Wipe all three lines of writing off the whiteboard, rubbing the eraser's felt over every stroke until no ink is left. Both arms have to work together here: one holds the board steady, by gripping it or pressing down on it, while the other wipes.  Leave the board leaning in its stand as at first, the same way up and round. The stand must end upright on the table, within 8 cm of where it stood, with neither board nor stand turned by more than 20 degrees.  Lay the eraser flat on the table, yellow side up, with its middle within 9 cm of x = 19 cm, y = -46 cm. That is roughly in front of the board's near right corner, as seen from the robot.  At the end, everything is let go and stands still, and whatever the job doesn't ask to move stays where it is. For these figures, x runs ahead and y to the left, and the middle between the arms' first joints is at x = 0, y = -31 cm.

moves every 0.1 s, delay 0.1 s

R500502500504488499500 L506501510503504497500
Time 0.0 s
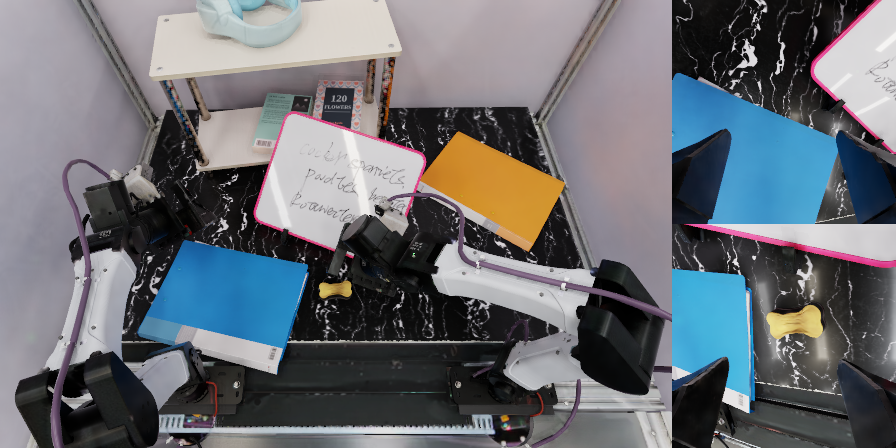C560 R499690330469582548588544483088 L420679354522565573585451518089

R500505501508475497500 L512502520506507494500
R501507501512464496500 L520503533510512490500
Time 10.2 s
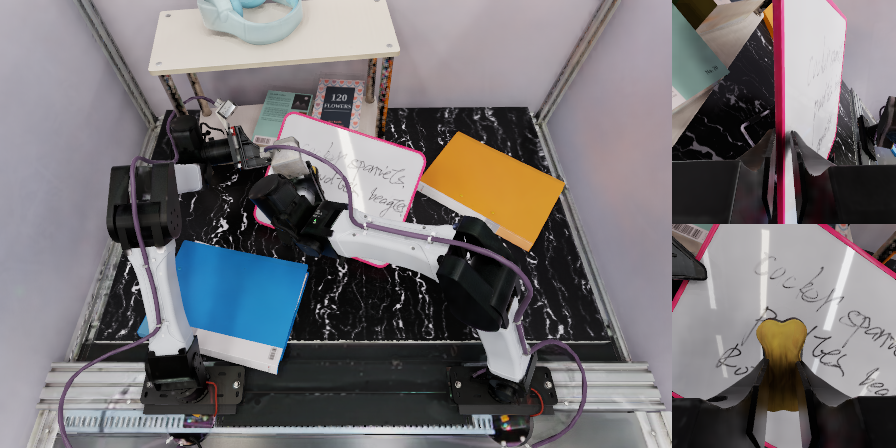C560 R479670378502531595595471507021 L457684403597504525519425436012

R479504568499494501490
R480506561499494499490
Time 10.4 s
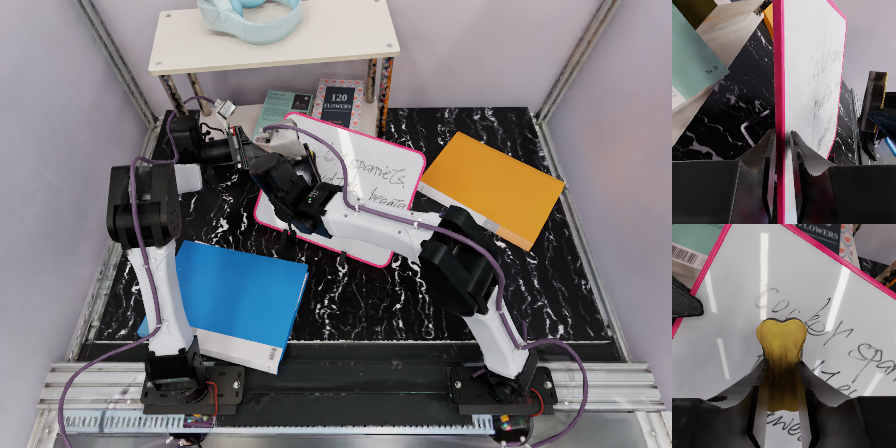C560 R477671390503531595596473506021 L457684403597504525519425436012

R489514544498493497490
R495519533497494497490
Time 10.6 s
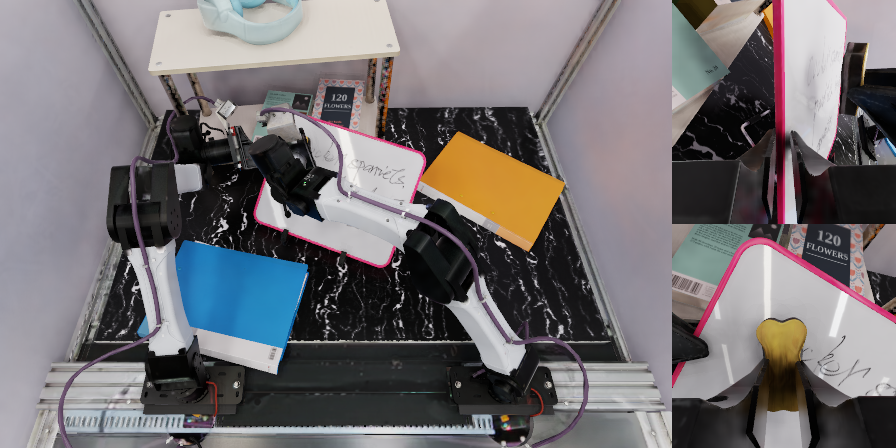C560 R474671399502530595596474506021 L457684403597504525519425436012

R507519516497494497490
R513512507498495498490
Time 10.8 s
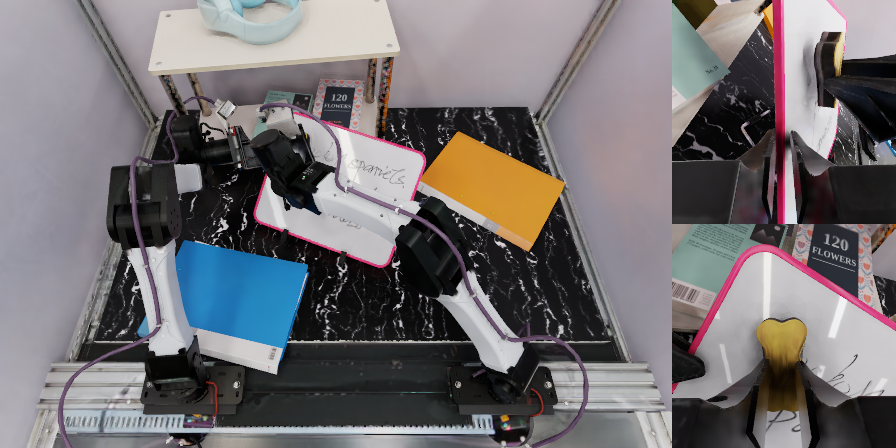C560 R474675404502531595596472507021 L457684403597504525519425436012

R527505497500495500490
R542502489499496499490
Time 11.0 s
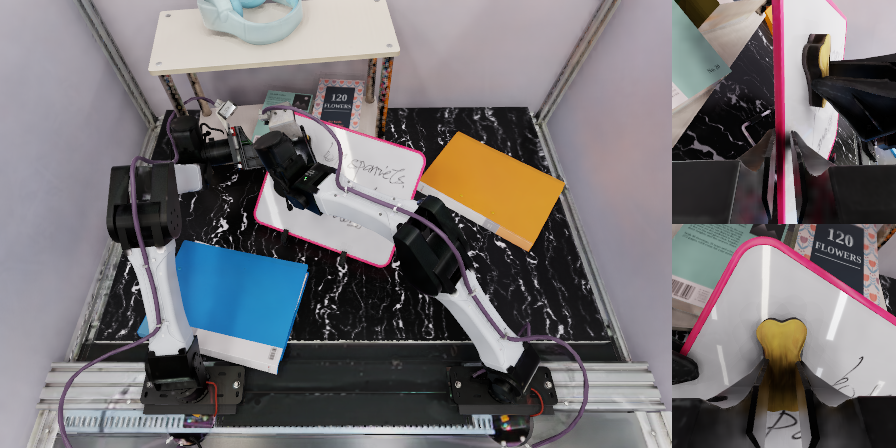C560 R474678404501531595596473508021 L457685403596504526520425437012

R562499483499497498490 L500497500
R574497484 L501497499
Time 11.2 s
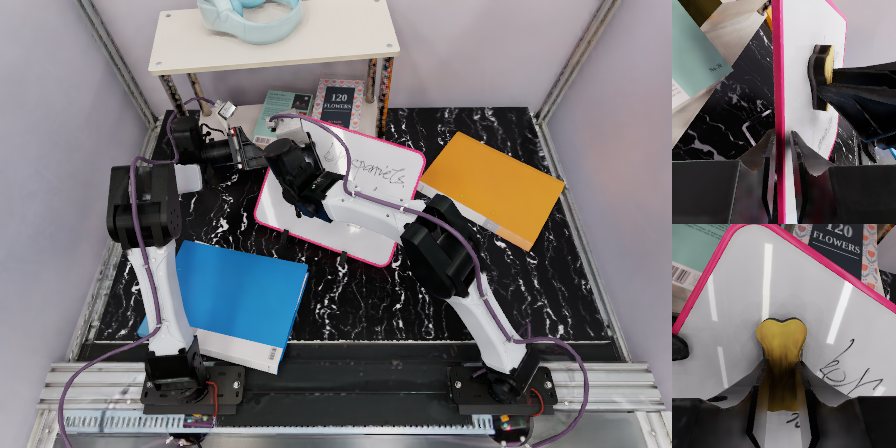C560 R479679400499532595596473510021 L457685403596504526520425437012

R580497483 L501497499
R581497482 L500497499
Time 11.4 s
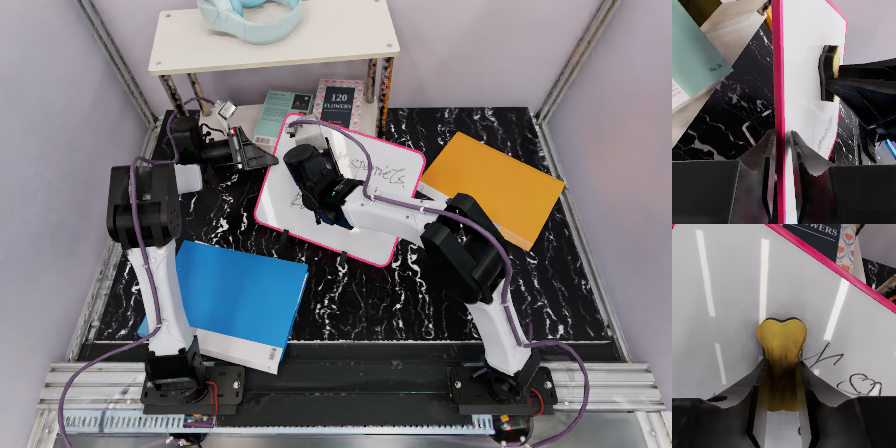C560 R489679396499532595596473511021 L457685403596504526520425437012

R580498481 L500497500
R579500479500497498490 L500497500
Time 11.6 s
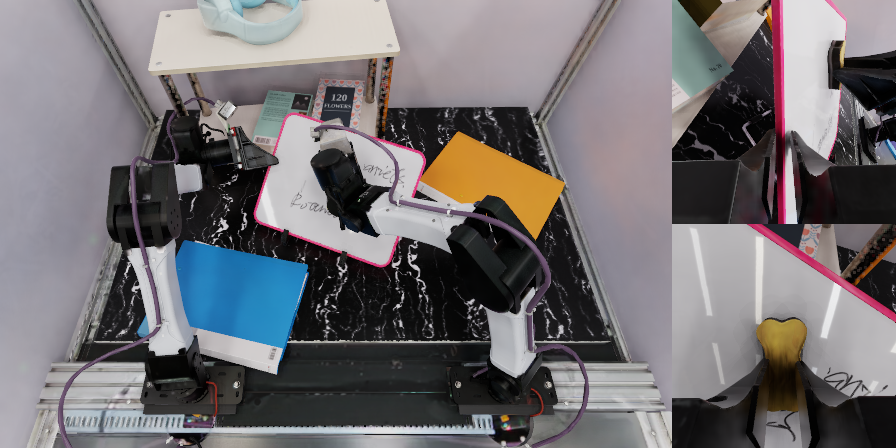C560 R501679393500532595596473510021 L457685403596504526520425437012

R572500479500497499490 L501497499
R566501480500497499490 L500497500
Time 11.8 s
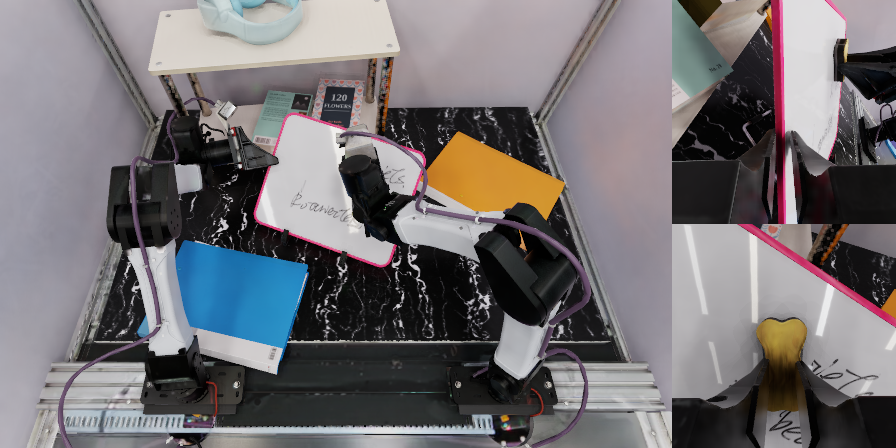C560 R513679389500532595596473509021 L457685403596504526520425437012

R549505477500496498490 L500498500
R535510474500495498490 L500498500
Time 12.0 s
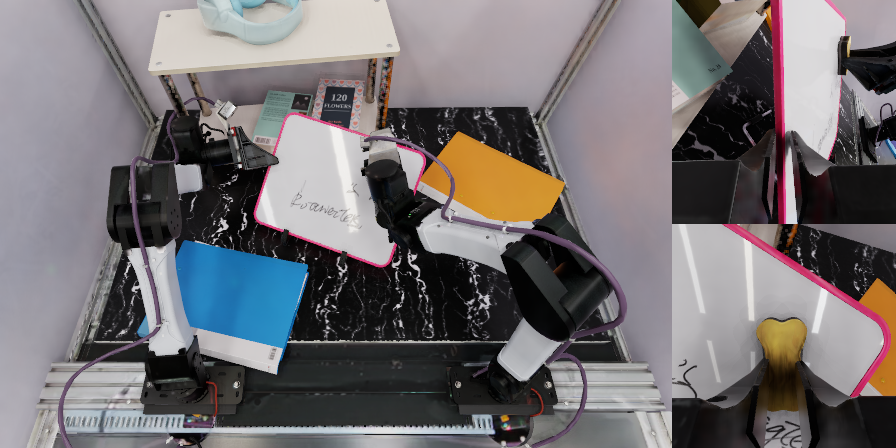C560 R524679386501532595596474508021 L457685403596504526520425437012

R516519467500495498490
R503524463500495498490
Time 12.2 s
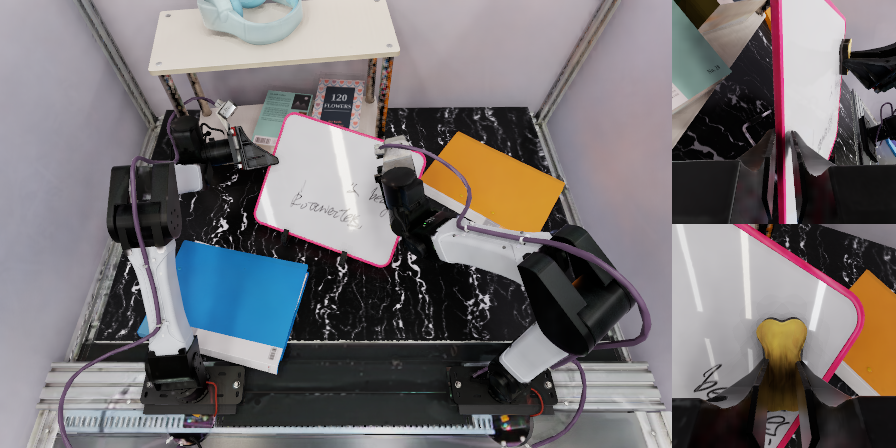C560 R529680382501532595596473508021 L458685403596504526520425437012

R490524467500496498490
R483524472499497498490
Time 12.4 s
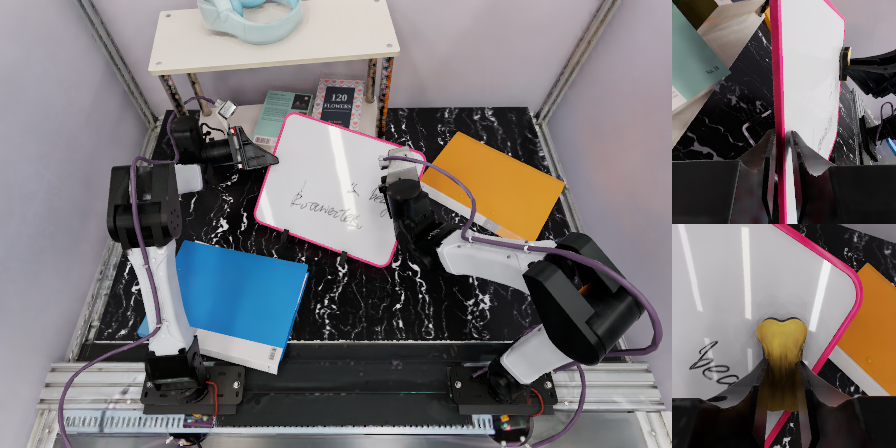C560 R529683378499532595596473510021 L458684403597504526520426436012

R474517489
R467510503
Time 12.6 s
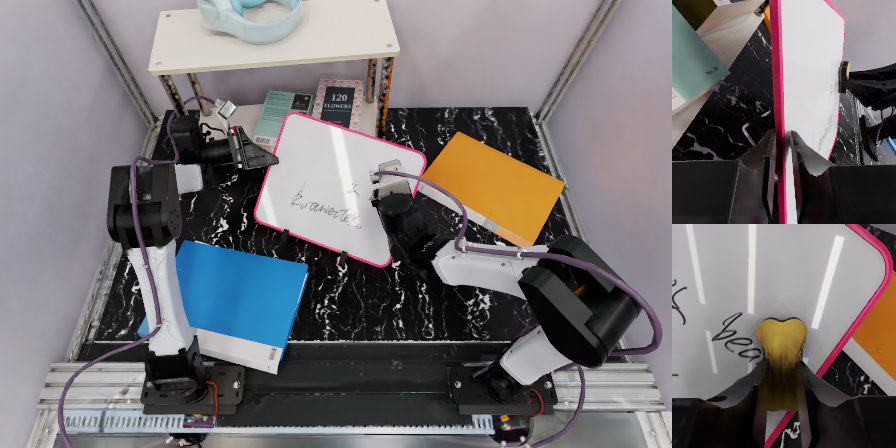C560 R525686373497533595595471513021 L458684403597504526520426436012

R453503516
R440500523
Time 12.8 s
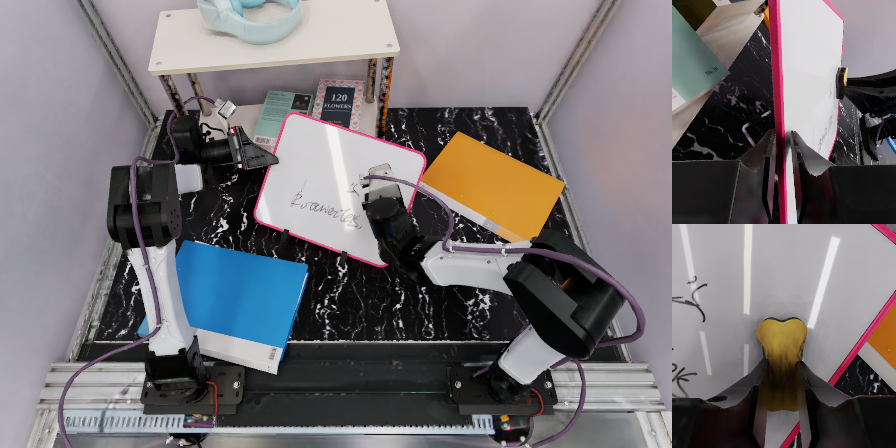C560 R520687374499532595595470511021 L458684403597504526520426436012

R435502526
R435502525
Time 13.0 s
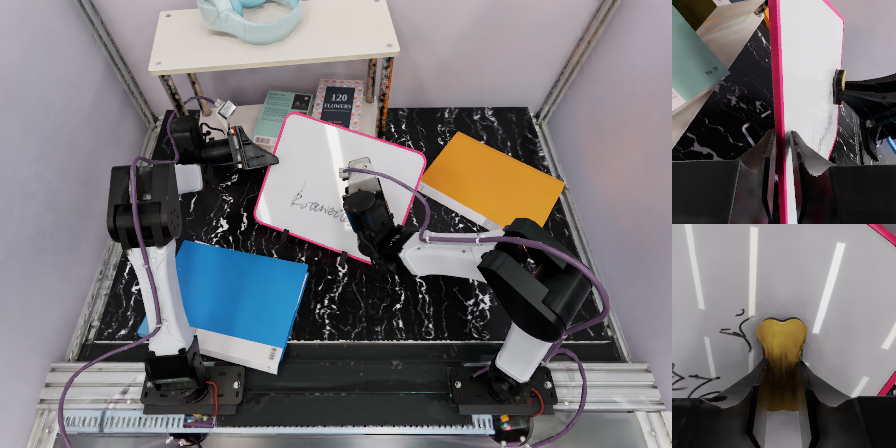C560 R509686378498531595595472512021 L458684403597504526520426436012

R437504525
R438505524
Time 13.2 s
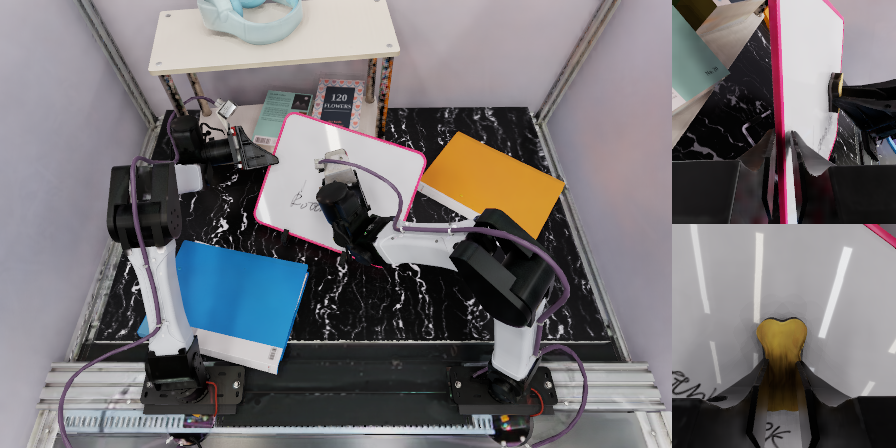C560 R497685383497530595595473512021 L458684403597504526520426436012

R446507521497501498490
R452509517497501497490
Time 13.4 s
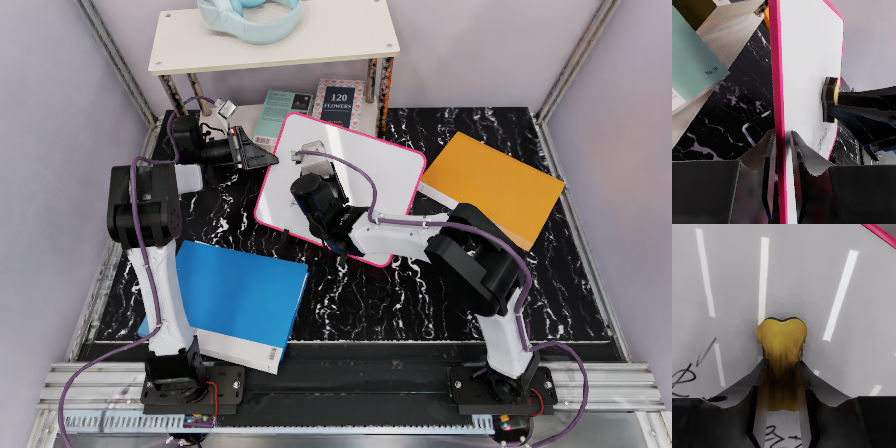C560 R486684388497529596596474512021 L458684403597504525520426436012

R463516503497501497490
R469522492497501497490
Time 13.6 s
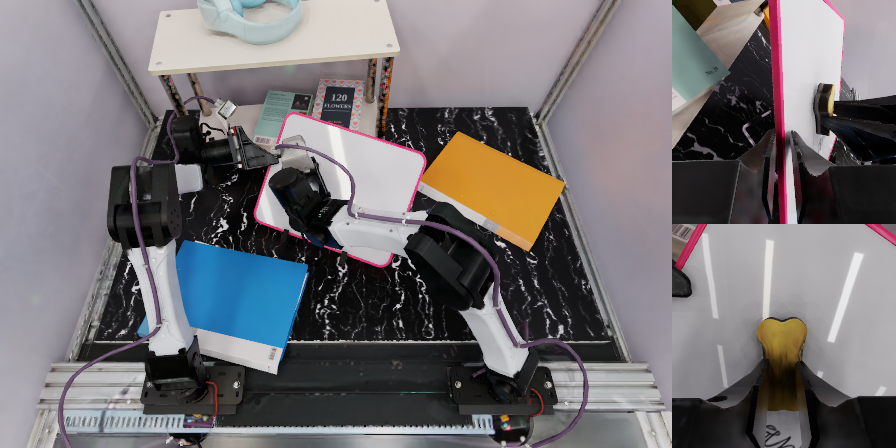C560 R477684391497529596596474511021 L458684403597504525520426436012

R480529479497501497490
R484532472497500497490
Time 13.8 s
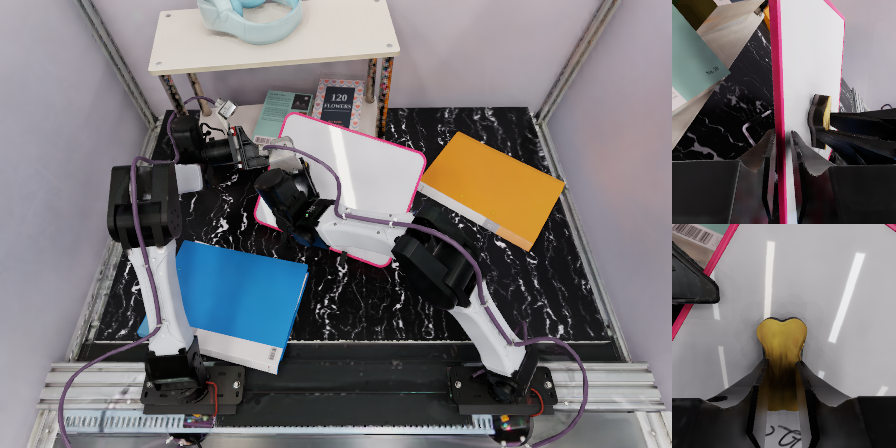C560 R472686390498529596596473511021 L458684403597504525520426436012

R503529472497500497490
R518525474497500497490
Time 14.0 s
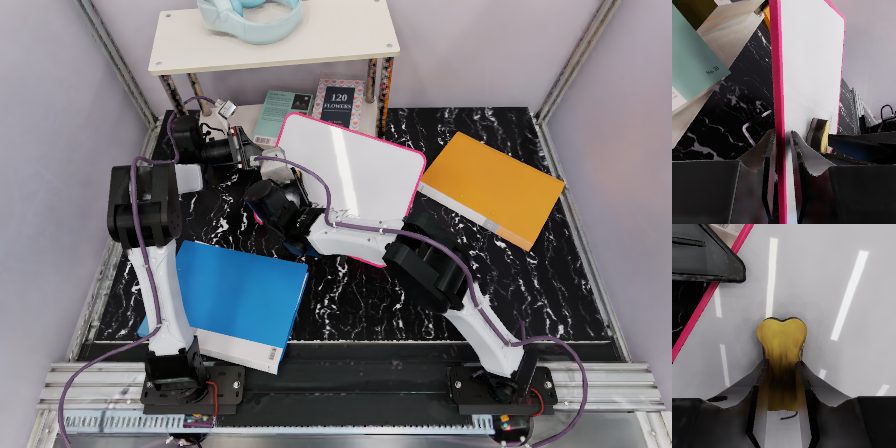C560 R468689385497530595596473512021 L458684403597504525520426436012

R542518477498501498490
R558510479
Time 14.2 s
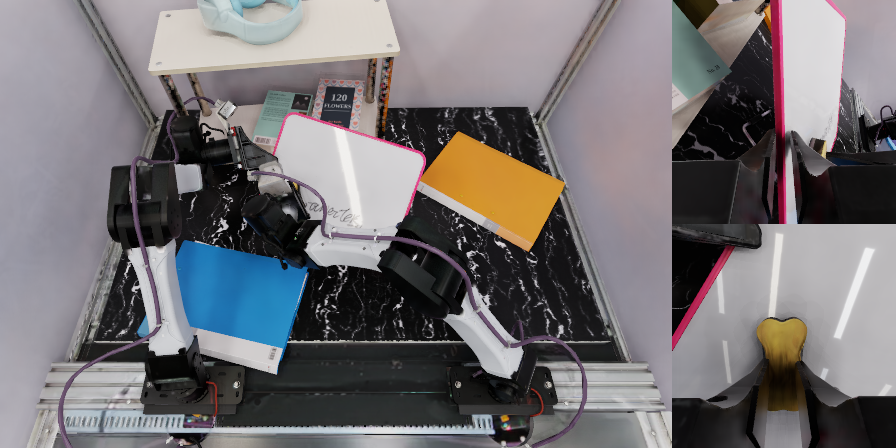C560 R468693380496530595595472513021 L457685403597504525520425436012

R574507479498502498490
R580506479498502498490
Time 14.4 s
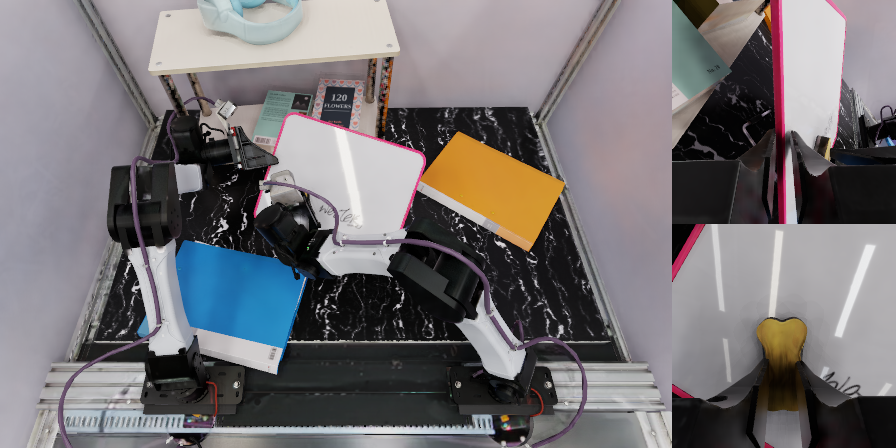C560 R476694375496531595595472513021 L457685403597504525520425436012

R581504481
R580504482
